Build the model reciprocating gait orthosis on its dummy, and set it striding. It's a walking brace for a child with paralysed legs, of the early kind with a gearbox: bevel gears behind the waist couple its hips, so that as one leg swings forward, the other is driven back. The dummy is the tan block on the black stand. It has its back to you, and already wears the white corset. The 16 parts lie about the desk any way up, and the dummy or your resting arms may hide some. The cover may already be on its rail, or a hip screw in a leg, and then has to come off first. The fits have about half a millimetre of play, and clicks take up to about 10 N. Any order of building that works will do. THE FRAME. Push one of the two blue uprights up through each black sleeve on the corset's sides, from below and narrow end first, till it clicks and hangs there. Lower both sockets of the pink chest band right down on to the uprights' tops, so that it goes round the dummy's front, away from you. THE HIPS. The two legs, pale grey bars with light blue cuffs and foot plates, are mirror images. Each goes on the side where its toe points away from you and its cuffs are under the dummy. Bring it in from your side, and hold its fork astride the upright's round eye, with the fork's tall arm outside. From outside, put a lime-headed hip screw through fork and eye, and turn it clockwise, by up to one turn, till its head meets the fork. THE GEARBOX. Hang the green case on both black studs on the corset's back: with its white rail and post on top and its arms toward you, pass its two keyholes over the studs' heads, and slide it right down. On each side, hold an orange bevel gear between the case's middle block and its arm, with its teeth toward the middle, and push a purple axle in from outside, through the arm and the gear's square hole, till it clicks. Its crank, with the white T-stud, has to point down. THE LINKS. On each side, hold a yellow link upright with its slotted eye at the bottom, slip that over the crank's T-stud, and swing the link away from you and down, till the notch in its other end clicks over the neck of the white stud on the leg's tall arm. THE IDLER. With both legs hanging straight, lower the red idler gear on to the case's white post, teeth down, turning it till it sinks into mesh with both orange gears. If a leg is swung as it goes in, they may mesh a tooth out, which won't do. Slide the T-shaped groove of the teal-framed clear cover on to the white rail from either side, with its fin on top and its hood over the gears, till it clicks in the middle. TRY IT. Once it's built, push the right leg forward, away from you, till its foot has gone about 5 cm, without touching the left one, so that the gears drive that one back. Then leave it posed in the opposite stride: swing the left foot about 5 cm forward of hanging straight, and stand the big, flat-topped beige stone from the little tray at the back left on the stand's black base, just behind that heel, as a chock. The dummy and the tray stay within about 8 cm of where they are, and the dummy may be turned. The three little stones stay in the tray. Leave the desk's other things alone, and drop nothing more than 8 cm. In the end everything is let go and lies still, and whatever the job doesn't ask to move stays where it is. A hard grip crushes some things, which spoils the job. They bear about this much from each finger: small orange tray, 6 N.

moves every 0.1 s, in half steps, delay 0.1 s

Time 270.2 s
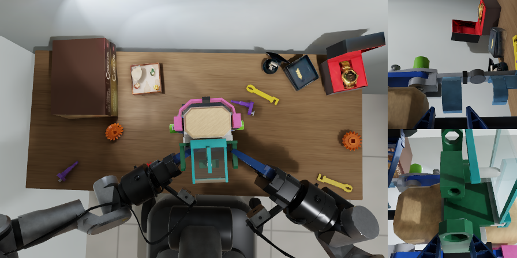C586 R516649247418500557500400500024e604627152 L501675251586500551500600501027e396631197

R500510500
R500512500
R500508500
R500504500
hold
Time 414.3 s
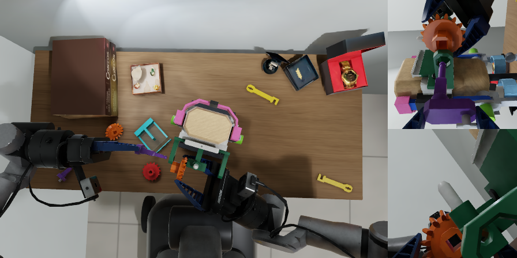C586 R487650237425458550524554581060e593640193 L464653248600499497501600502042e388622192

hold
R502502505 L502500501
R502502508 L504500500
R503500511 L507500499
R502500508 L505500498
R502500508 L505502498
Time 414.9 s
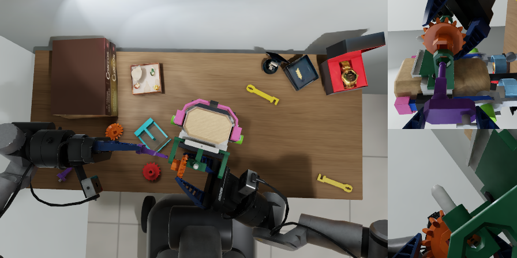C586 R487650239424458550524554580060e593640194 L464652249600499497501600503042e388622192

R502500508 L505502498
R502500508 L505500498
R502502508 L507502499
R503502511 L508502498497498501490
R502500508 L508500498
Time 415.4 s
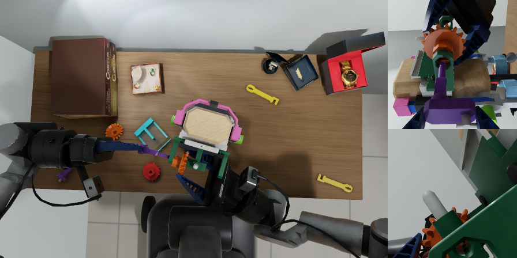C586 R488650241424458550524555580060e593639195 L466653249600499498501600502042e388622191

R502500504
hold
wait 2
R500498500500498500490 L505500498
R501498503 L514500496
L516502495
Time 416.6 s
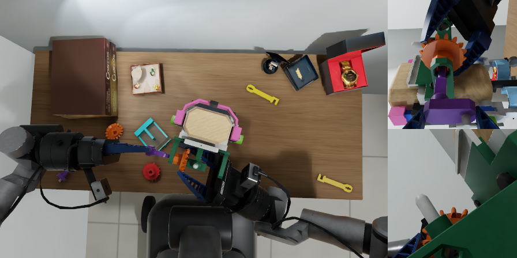C586 R488650242424458550523554581060e593639196 L470653247600500499500600502042e388622190

L509500496
L509502496
L509502496
L510502494
L512502495
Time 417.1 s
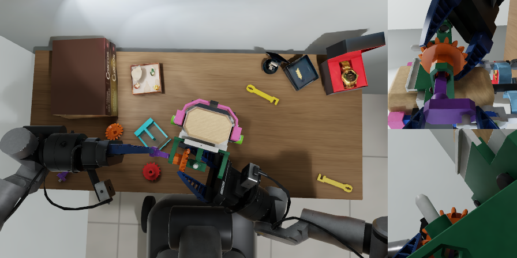C586 R488650242424458550523554581060e593639196 L472652247600500499500600502042e388622190

L509502496
L509500496
L509502496
L509500496
L509500496
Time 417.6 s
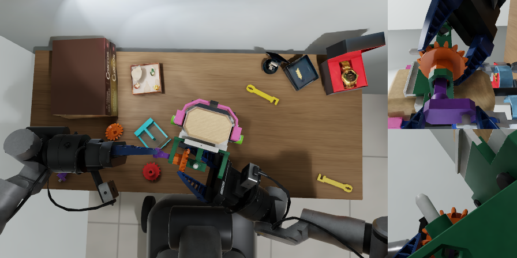C586 R488650241424458550523554581060e593639196 L474653246600500498500600502042e388623189

L509502496
L508502498
L505500498
hold
hold
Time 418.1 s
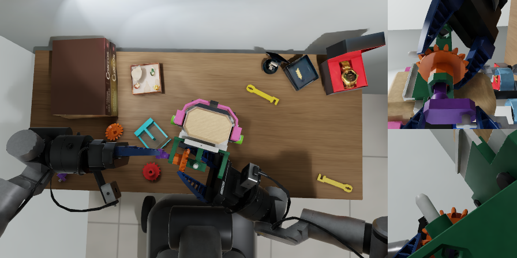C586 R488650241424458550523554581060e593639196 L475653246600500498500600501042e388623189

hold
R500500500501500498519
R500500500501500498519
R500500500500500500513
hold
hold
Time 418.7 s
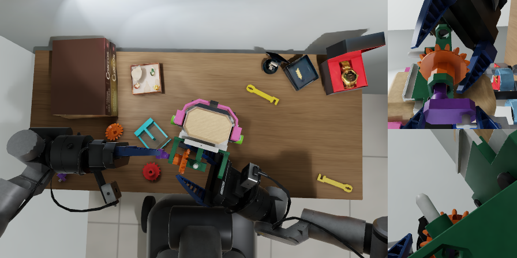C586 R488650241424459550523554581077e593639196 L476653246600500498500600501042e388623189

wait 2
L504500498
L506500497
L508502498
L508502498
L504502500
hold
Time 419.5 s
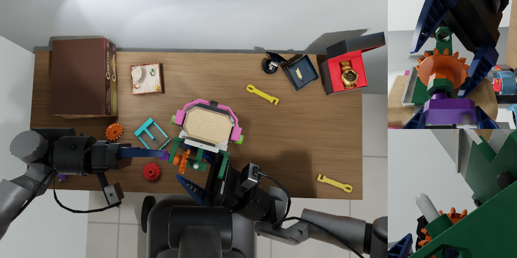C586 R488650241424459550523554581077e593639196 L477653245600499498501600501042e388623189

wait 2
L503500499
L505500498
L507502499
L508502498
L505500498
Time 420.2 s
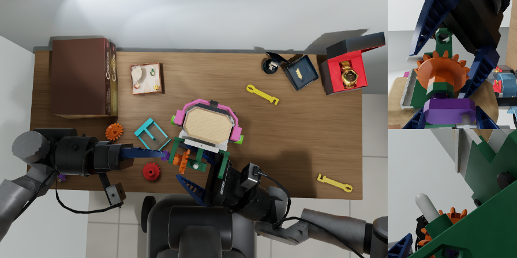C586 R488650241424459550523554581077e593639196 L479653245600499498501600501042e388624189

hold
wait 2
L502502501
L504502500
L507502499
L509502500
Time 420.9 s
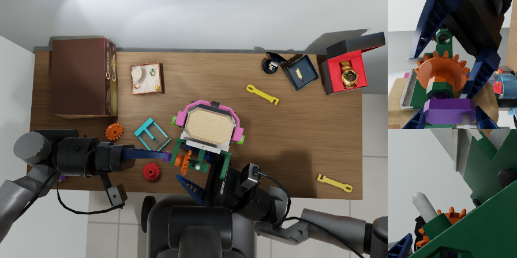C586 R488650241424459550523554581077e593639196 L480652244600499498501600502042e388624189

L506502501
hold
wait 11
L496504502
L495504504
L493502505
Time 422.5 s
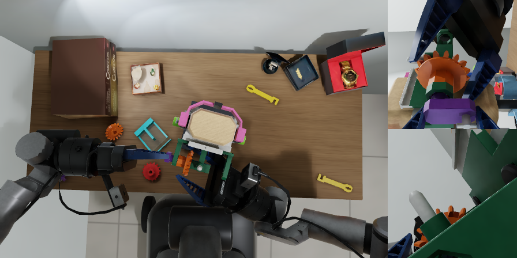C586 R488650241424459550523554581077e593639196 L480652244600499498501600501042e389624189

L493502505
L491502504
L491502504
R500500500500500500473 L494500503
R500500500500500500473 L496500502
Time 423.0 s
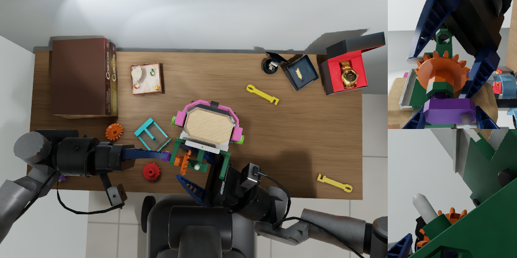C586 R488650241424459550523554581066e593639196 L479653244600499498501600501042e389624189

R500500500500500500485 L498500503
R501500503498500499491
R502500501498500499491
R500500500500500500491
hold
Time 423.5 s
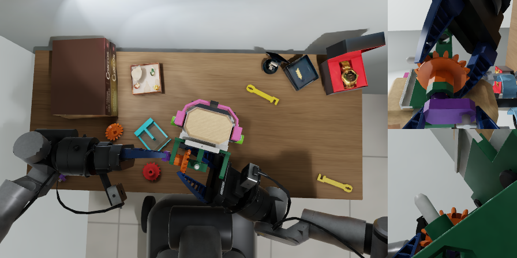C586 R488650241424459550523555581060e593638196 L479653245600499498501600501042e388624189

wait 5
L500500500
L503500499
L505500498
L508500498
L511500497
L512502495
L512502495
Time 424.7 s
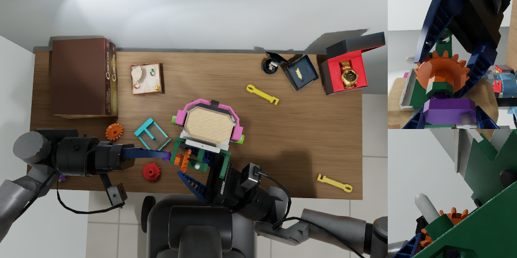C586 R488650242424459550523554581060e593638196 L479652245600500499501600502042e388624189

L515502494
L513502494
R497502498 L511502493
R497504498 L511504493
R497504498 L511504493
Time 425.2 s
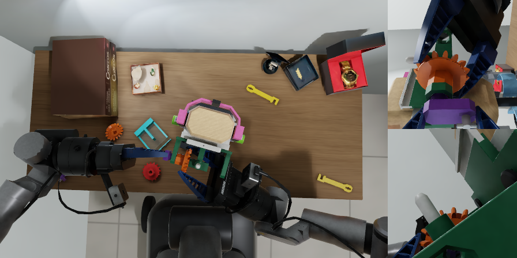C586 R488649242424458550523554581060e593638196 L480652245600500499500600502042e389624189

R497504498 L510502494
R497504498 L510502494
R497504498 L509504492
R497504498 L509504492
R497504498 L510504494
R497504498 L510502494
R497504498 L509504492
R497504498 L509504492
R497504498 L510504494
R497504498504500498490 L511502493505502498490
R497504498509500496490 L512502491509502496490
R497504498510500494490 L511504493511502497490
R496504500510498494490 L510504494511502497490
R496504500512498495490 L510502494511502497490
R496504500512500495490 L510502494509502496490
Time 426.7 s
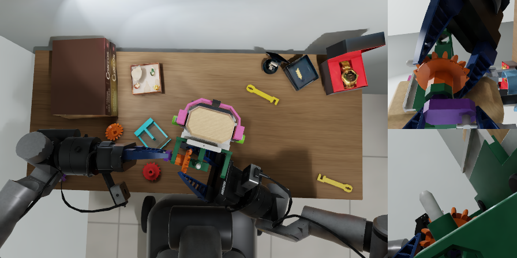C586 R488649241423456546525545586060e593638197 L480652245600497498503599512042e390626188

R497502498511500497490 L507502495510502494490
R498502499511500497490 L506500497512500495490
R499500502501500498490 L506500497501500498490
R499500502492500502490 L506500497490500501490
R500500500488500505490 L505500496489502503490
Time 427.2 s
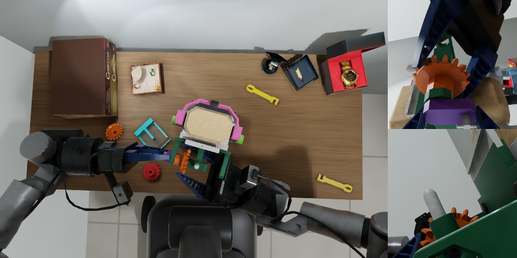C586 R488650242422455544526541587060e592639198 L481652245600496498504599515042e391627188

R501502498486500504490 L506502494489502503490
R501502498486500504490 L506500494489500503490
R501500498489500503490 L506502494489500503490
R501502498487500502490 L506502494487502502490
R501502498486500504490 L506502494487502502490
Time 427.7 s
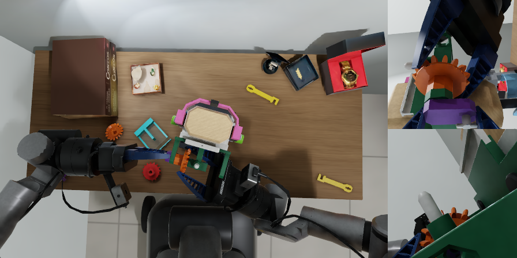C586 R488650242423458549524551582060e593639196 L481653244600499498501600505042e389625188

R501500498492500502490 L505500496492500502490
L505500496
L505500496
L505500496
L505500496
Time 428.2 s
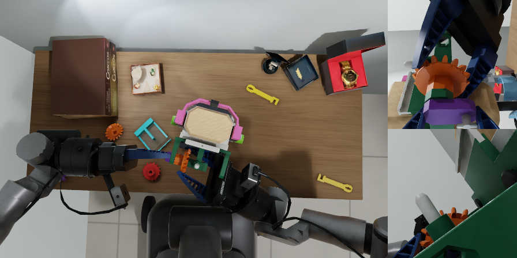C586 R488650241424459550524554580060e593638196 L481653244600500498500600502042e389624189

L505500496
L505500496
L504500498
L504500498
L505500496
L505500496
L505500496
L505500496
L502500497
L501500498
L498500499
L496500500
R501500503500500500515 L497500501501502498519
R501500503502500501515 L499500502500500500519
R501500503502500501510 L504496498500500500513
L504494493
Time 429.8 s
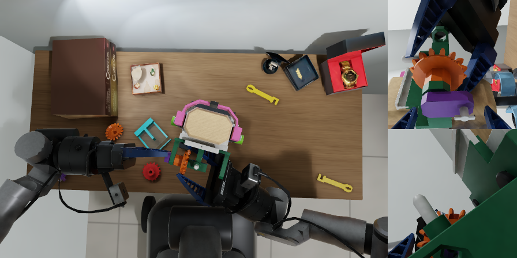C586 R488650242424459550524554580074e593638196 L480653245600501499499600502059e389624189

L504498493
L504498493
L503498495
R505502496 L496498495
R511506493 L488498498
R515510490 L483500502
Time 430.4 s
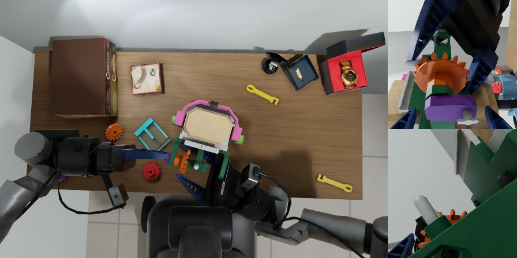C586 R489650241424458550523554581074e593638196 L479653244600500498500600502059e388624189

R511510493 L487500502
R508508493 L488500500
R509508492 L486500501
R511510493 L486500504
R511510493 L487500502
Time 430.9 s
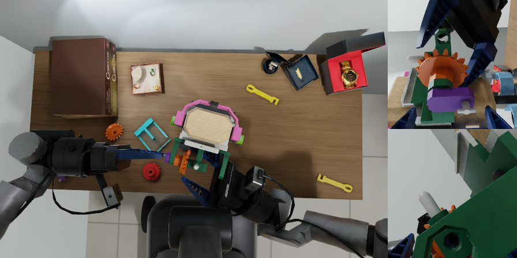C586 R491651240424458550523554581074e594638195 L476653244600500498500600502059e388623188

R510510494 L488500500
R508508493 L488500500
R508508493 L489500503
R509508492 L489500503
R509508492 L489498503
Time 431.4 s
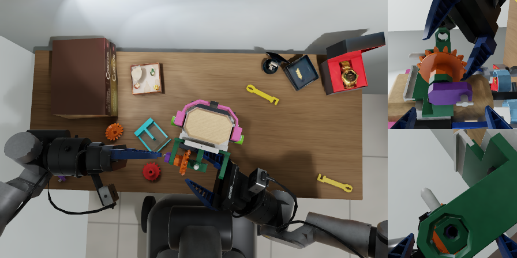C586 R493652238424458550523554581074e595638194 L474653244600500498500600502059e387622188

R508508493 L487498502
R508510493 L488500500
R510510494 L490500501
R510508494 L490500501
R508506493 L489500503
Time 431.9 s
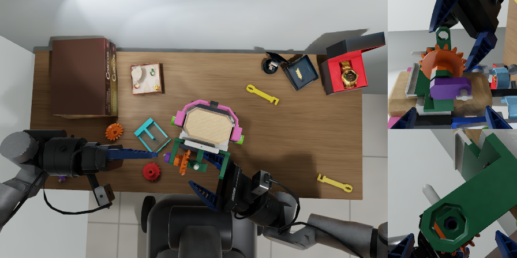C586 R495653237424458550523554581074e596637193 L471653244600500498500600502059e387622188

R506506494 L494500503
R502506497 L497498501
R501504498
R501504498
R501502498
R501502498
hold
R520520497496508495500e509498489
R567568495486526485500e522492464
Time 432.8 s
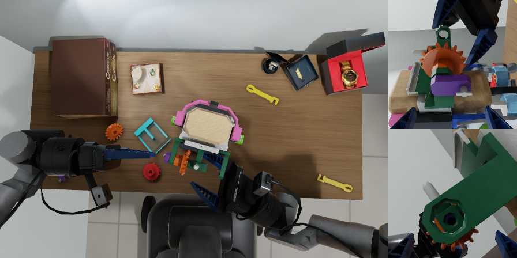C586 R497655237424460552526554580074e598636190 L470653244600500498500600502059e387621188

R622618480474542469500e539482439
R656646455467550456500e546472427
R656634439468546454500e540470433
R608588447478528467500e526478455
R545534473492510486500e511490481
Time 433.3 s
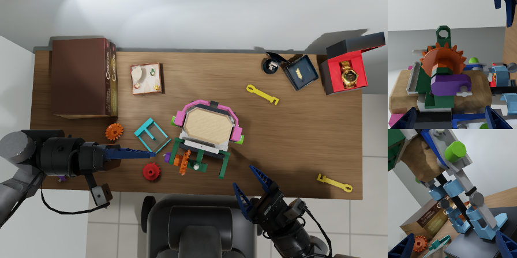C586 R530684227443497582569553550074e605632179 L470653244600500498500600502059e387621188

R510506494
hold
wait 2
R502500505e499500502
R508502514500504500500e499500502
R516502528498510499500e499500502
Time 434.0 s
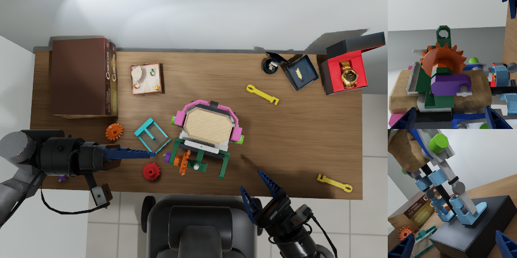C586 R532685228444498583570552548074e606631177 L470653244600500498500600502059e387621188

R525502542499516497500e500500504
R533500551499520497500e500502504
R542500560498524499500e499502506
R548500569498528499500e499502506
R559500575498532499500e499502506
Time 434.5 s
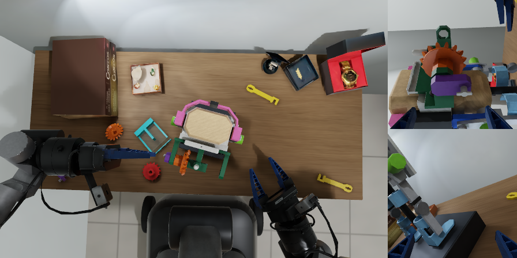C586 R542687241462502592580551532074e606631178 L470653244600500498500600502059e387621188

R566498574498534499500e498502508
R573498574497536501500e498502508
R579500572495538502500e498502508
R582500570494542503500e497502510
R585502562493542505500e499502511
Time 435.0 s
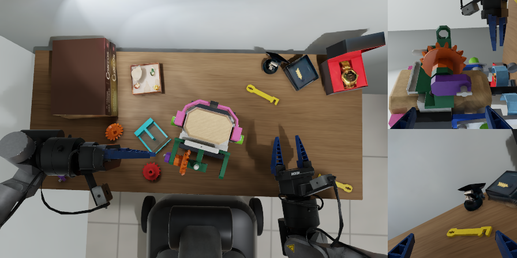C586 R563689259496508600586552499074e605631180 L470653244600500498500600502059e387621188

R586504556489542507500e499500511
R587504549488542509500e500498512
R585506541487542511500e500498512
R579510531486540513500e499500511
R570512523484540516500e499500511
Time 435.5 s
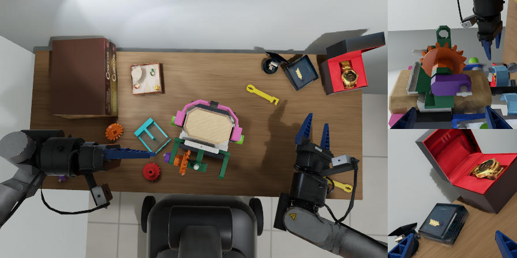C586 R586693269533522592574555461074e605632183 L470653244600500498500600502059e387621188

R562514517483538518500e499500511
R550514510484534521500e499498511
R539518504483532522500e499498511
R528518500482530524500e499498511
R514516499481528526500e499498511
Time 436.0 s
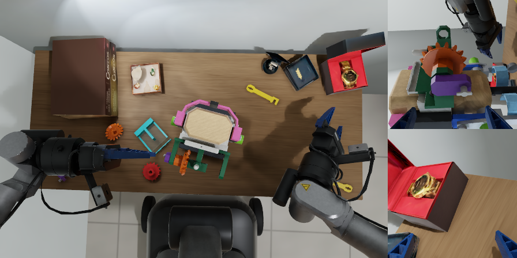C586 R599699270553546571545555430074e605631185 L470653244600500498500600502059e387621188

R502514497481524529500e499498511
R490512497483520530500e501498510
R481510496483518530500e500498509
R474504497485514531500e500498509
R466500499486512529500e501496507
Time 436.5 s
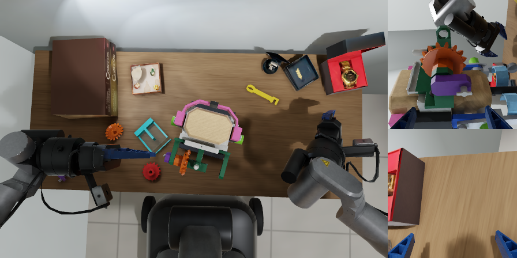C586 R596704267548572551517549414074e605631187 L470653244600500498500600502059e387621188

R462496499486510529500e500498509
R456492500488506530500e501496507
R456488500491504527500e502496505
R456486500492502526500e502496505
R458484501493500524500e502498505
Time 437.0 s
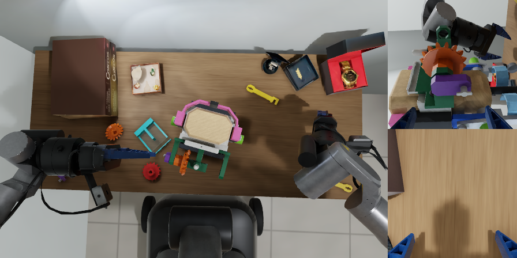C586 R585704264530588538501539408074e605630189 L470653244600500498500600502059e387621188

R461482503495500520500e501498507
R464482503495500518500e499498506
R469482503497500514500e499498506
R475484504498500512500e500498504
R480488503499498511500e501498503
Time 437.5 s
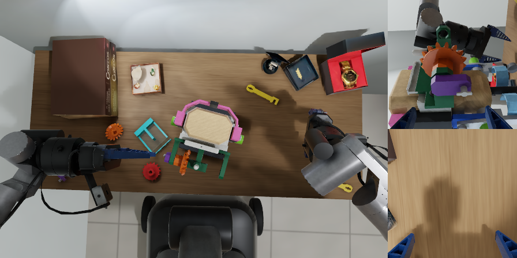C586 R576701264516593533495534406074e605630190 L470653244600500498500600502059e387621188

R490490506e500500500
R495494504e499500502
hold
hold
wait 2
R491502508497504505460
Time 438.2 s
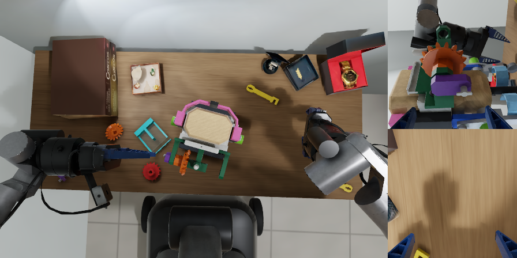C586 R574700265513594533495534406067e604630191 L470653244600500498500600502059e387621188

R484504516494510510460
R482504524493512512473
R482504524493510512492
R482502524494510510500
R482502524494510510500
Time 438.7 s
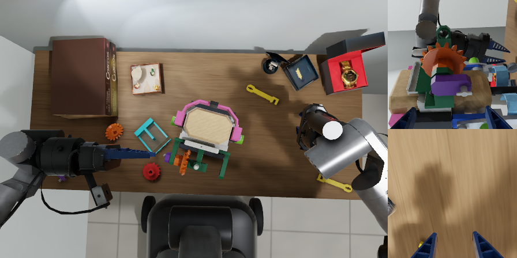C586 R570701269507596526484527405032e601632196 L470653244600500498500600502059e387621188

R481502526493510512500
R481504526494510510500
R487502518498506508500
R487500515498506508500
R485502522495508509500
